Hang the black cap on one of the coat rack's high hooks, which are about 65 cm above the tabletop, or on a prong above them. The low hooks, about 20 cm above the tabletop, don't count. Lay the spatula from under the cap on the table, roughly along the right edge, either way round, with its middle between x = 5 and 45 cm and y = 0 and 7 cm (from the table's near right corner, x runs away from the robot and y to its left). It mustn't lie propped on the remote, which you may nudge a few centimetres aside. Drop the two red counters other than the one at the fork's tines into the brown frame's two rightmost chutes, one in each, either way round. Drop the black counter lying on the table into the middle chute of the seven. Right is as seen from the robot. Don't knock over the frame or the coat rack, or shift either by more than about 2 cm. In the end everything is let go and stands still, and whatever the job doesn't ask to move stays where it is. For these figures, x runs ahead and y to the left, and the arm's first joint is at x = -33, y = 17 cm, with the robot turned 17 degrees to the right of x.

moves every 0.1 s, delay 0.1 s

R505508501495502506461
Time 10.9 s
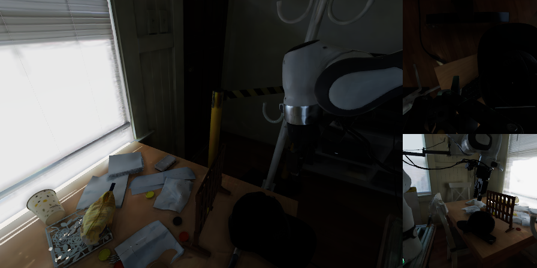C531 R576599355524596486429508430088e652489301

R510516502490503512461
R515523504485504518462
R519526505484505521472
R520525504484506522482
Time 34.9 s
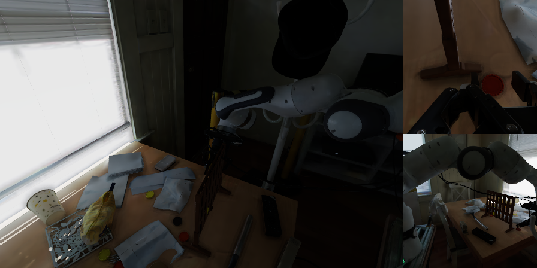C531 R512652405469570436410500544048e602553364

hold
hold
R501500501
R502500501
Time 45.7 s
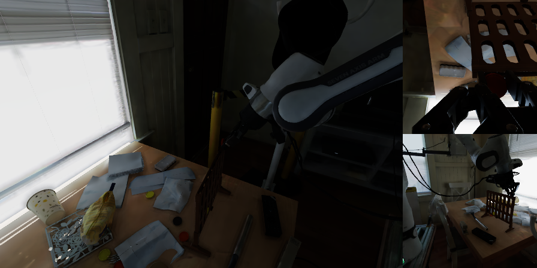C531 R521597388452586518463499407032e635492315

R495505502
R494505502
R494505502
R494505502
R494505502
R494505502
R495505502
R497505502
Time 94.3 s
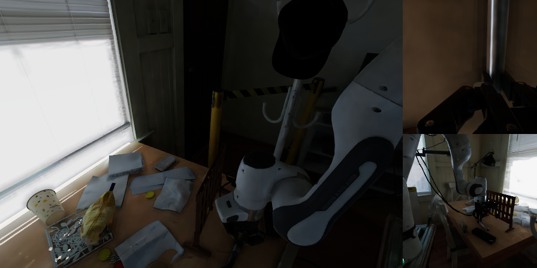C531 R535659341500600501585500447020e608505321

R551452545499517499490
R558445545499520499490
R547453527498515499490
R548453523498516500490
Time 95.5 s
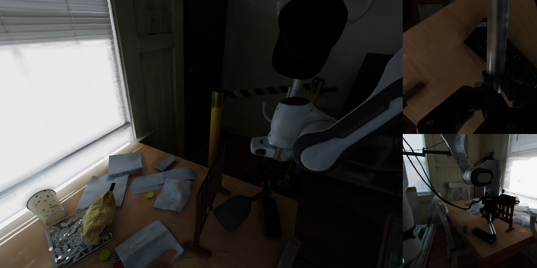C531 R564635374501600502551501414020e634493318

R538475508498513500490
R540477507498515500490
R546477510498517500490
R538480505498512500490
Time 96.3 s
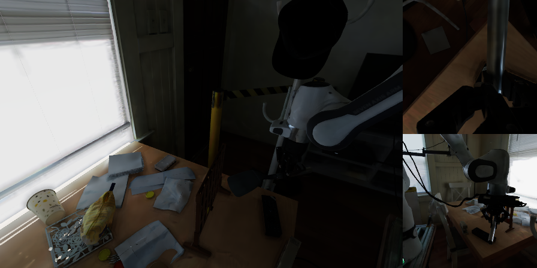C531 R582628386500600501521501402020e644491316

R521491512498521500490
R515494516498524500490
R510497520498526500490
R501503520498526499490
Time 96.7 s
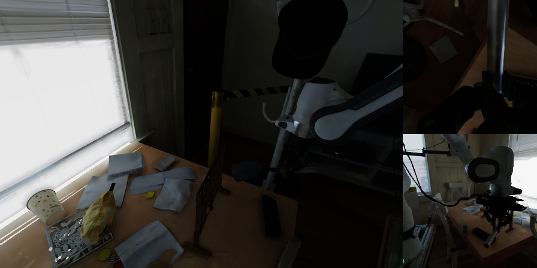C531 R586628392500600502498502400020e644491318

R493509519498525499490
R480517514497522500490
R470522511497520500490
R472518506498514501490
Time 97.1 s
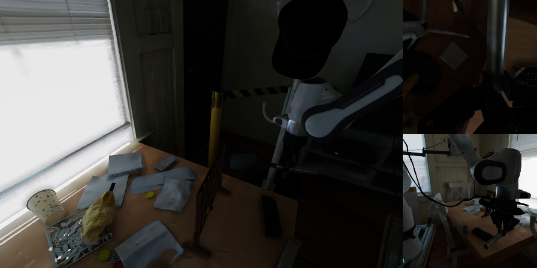C531 R584632398501600501475502403020e638493323

R466520501498511501490
R462520498498509502490
R458522496498509502490
R467515496498507502490
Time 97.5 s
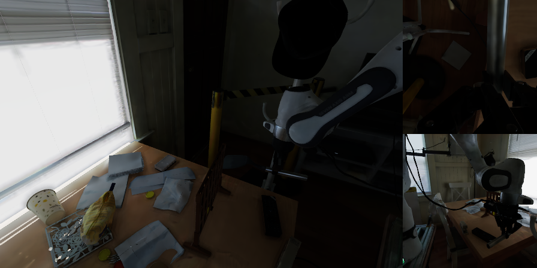C531 R575639399502600501465502406020e630497328

R467517496498507502490
R465518496498507502490
R462520496498507502490
R466517495498506502490
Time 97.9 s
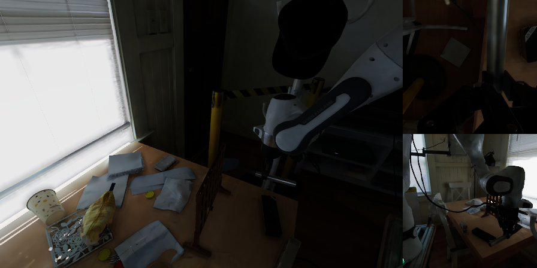C531 R566645399502600501460502409020e622502332

R474520495498504502490
R483519496498503502490
R489518497498503502490
R492514497498503502490
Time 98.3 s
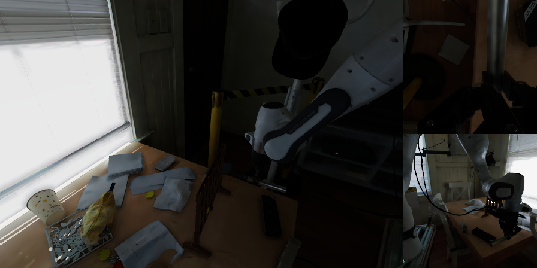C531 R560653399502600501457502410020e616506336

R492511496498502502490
R492507495498502502490
R492505495498502502490
R493503495498502502490
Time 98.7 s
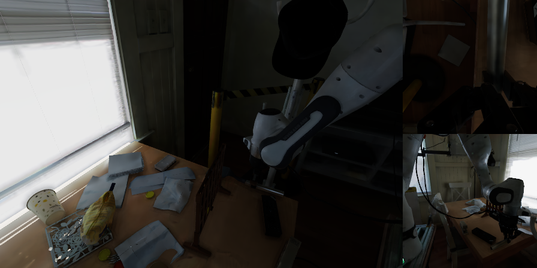C531 R560658399502600501457502410020e613509338

R493503495498502502490
R493503495498502502490
R494501494498501502490e504500504
R495500494e504499504
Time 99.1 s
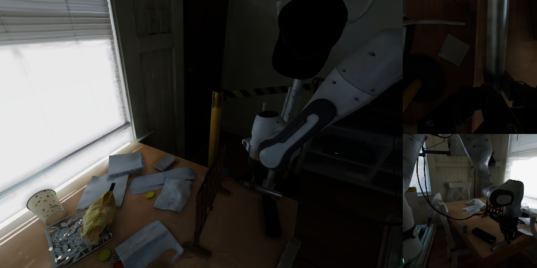C531 R559659399502600501456502410020e612510339

R496500494
R498500494
R499500495
R499500495
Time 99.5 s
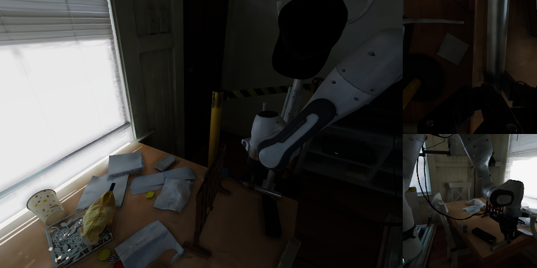C531 R558659399501600501456501410020e612510339

R500500495
R500500495
R500500495
R500500495
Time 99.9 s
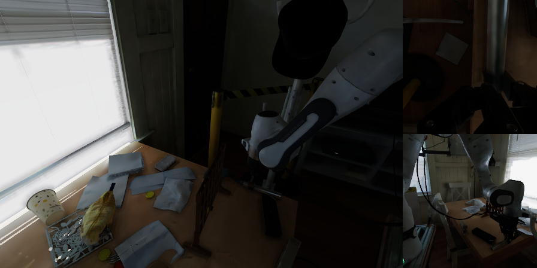C531 R558659399501600500456501410020e612510339

R500500495
R500500495
R501500495
R501500495
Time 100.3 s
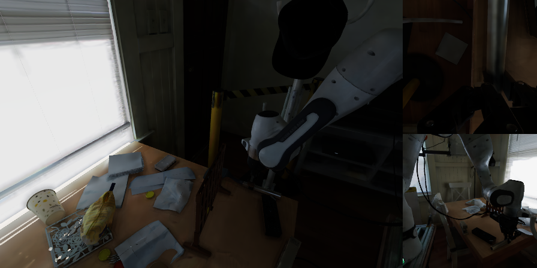C531 R557659399501600500456500410020e612511340

R501500495499501500521
R501500496499500500521
R501500496499500500521
R501499497500500500514
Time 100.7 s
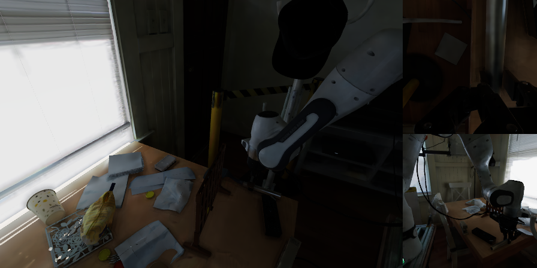C531 R557660398501600500456500410036e612511340

R502491500500501500505
R502484501
R505464499500500500540
R508445496500500500540
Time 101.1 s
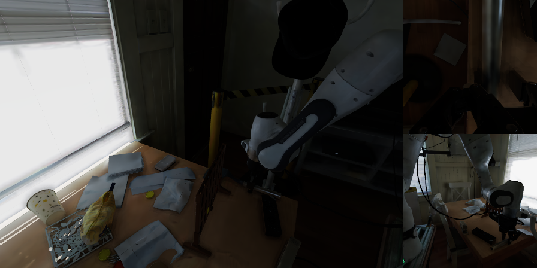C531 R556659398500600500455500411043e614509338

R518430486500500500540
R528422476500500499536
R528440476500500499527
R523460480499500499519
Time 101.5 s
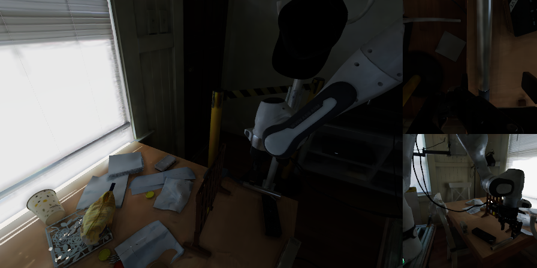C531 R559642396499600500455500411079e621502333

R517480486499499498510
R512492491
R508496494
R507496496
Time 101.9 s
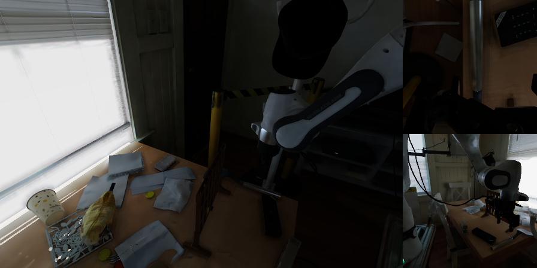C531 R562638393499600500455499411089e627498328

R504495497
R503494498
R502495499
R501496499
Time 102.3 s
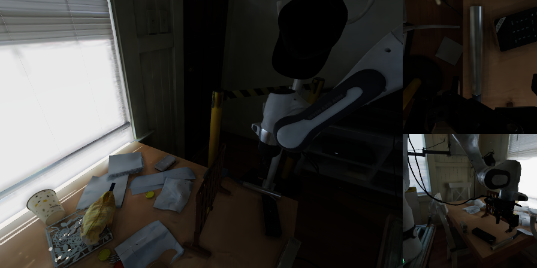C531 R563637392501600499456500410089e627498327

hold
hold
hold
hold
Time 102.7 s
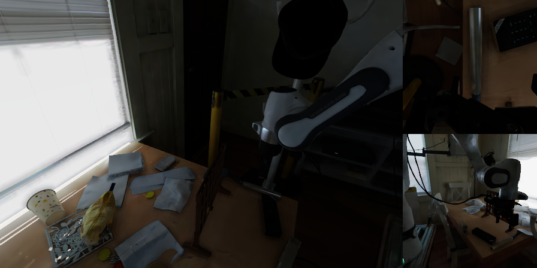C531 R563636392501600499456500410089e628497327

hold
hold
hold
hold
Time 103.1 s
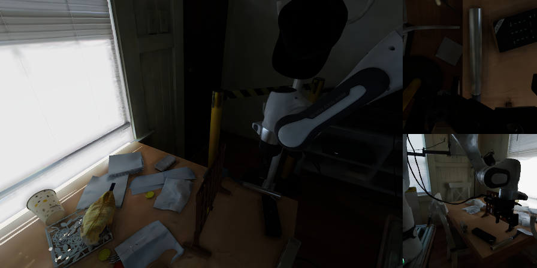C531 R563636392501600499456500410089e628497327

hold
hold
hold
hold
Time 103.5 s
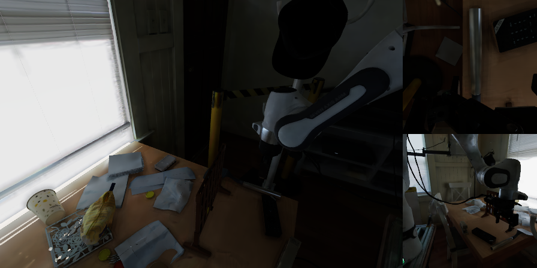C531 R563636392501600499456500410089e628497327

hold
hold
hold
hold
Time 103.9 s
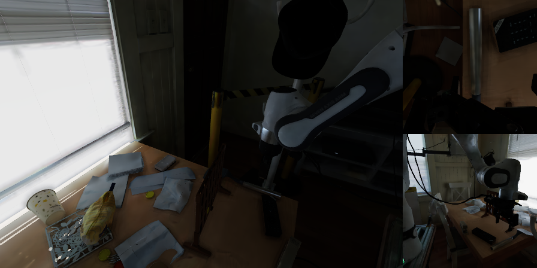C531 R563636392501600499456500410089e628497327

done
